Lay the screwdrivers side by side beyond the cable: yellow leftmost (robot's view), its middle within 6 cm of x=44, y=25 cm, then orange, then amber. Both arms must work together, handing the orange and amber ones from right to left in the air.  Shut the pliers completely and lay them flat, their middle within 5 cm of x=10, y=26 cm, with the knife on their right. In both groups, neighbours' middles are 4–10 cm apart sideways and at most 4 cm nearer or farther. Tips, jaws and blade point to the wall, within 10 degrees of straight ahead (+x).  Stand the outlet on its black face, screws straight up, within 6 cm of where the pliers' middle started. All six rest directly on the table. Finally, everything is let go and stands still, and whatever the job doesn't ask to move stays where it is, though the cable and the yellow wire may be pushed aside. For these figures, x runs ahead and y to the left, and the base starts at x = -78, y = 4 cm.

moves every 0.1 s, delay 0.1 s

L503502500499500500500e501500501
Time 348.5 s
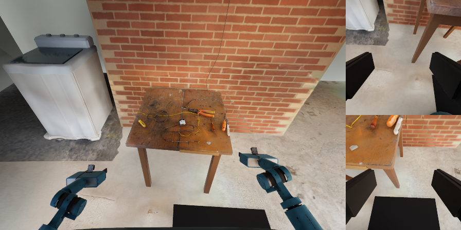C540 R598689387500566575600503498072e604651255 L395702369502566575600496501072e388654237 E500541

R497503498 L507505500497498499500e502500506
R497503498 L516509498494496497500e505500511
R498503499 L523511497492494497500e509500516
R498502499 L529512496490492497500e512500520
R498502499 L531509496490490498500e513499524
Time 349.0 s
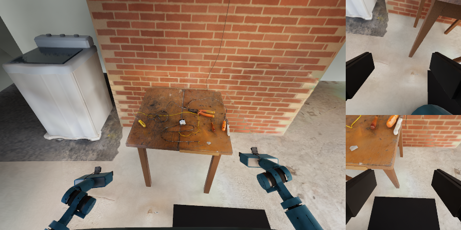C540 R598689387500566575600503498072e604651255 L404708366501574567599491509072e391655241 E500541

L530504496491488499500e514498526
L528499495493487501500e516497526
L525492496495485503500e517496527
L520486497497485504500e516495526
L516480499500485505500e516494525
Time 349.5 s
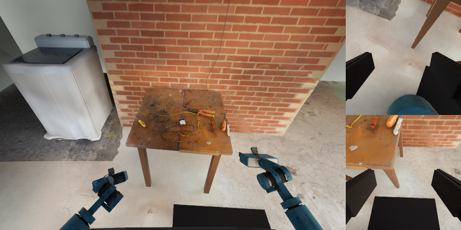C540 R598689387500566575600503498072e604651255 L419709361484584553593495536072e399653253 E500541

L512477500503485505500e514494522
L509476501505487505500e513494519
L506476502506489505500e511495516
L504481502505492503500e508495513
L502488502503495502500e504497508
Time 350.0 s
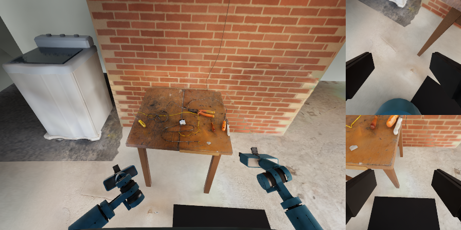C540 R598689387500566575600503498072e604651255 L425698360464578551581500558072e406651263 E500541

L499495502e502498504
L498498503
L497499503
L497499502
L497499502
L498499502
L499499501
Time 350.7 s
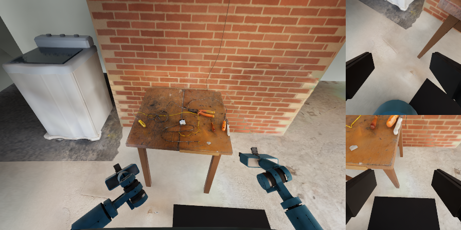C540 R598689387500566575600503498072e604651255 L426696360462577551580500560072e408650265 E500541

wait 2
R498502499499500501500e500500501
R492506498496501503500e499499506
R485510495491502505500e499497513
R478513492487503507500e499495519
R474514488484504508500e498493523
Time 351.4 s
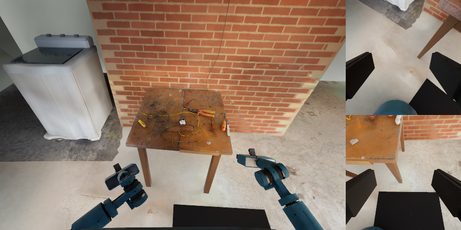C540 R594693384497573568600508495072e603650259 L426696360462577551580500560072e408650265 E500541

R472513483482505507500e498492526
R471511479480505506500e498490529
R474507475479505504500e498488529
R478502471478505502500e497487530
R483498469479505500500e497487528
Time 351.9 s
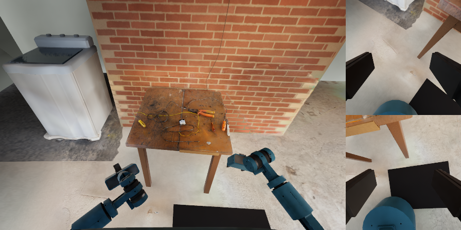C540 R579700371493593536597515480072e602645273 L426696360462577551580500560072e408650265 E500541

R487494470481504499500e498487525
R492491473483503497500e498488522
R497490477486503496500e498489519
R499491483490502497500e499492513
R500494491495501498500e499495508
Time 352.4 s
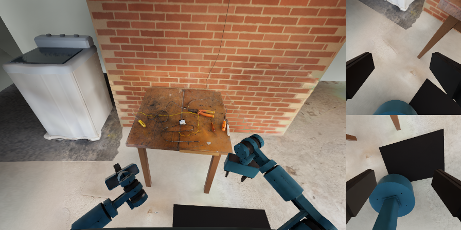C540 R574698356499600504595502470072e601639284 L426696360462577551580500560072e408650265 E500541

R500498498e500498503
hold
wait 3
B505499500
B510499500
B515498500
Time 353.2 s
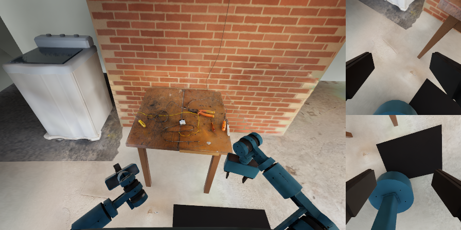C540 R574697355500600501595500469072e601638286 L426696360462577551580500560072e408650265 E500541

B518497500
B519497500
B519496500
B519496501
B519496501
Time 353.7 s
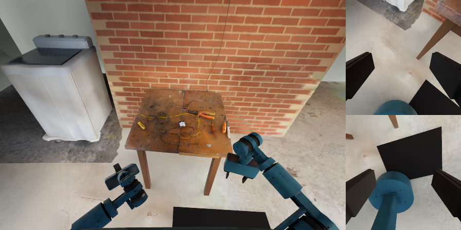C541 R578700355500600501595500469072e604641287 L429699362462577551580500560072e411653267 E500541

B519496500
B519497500
B519497500
B520497501
B520497501
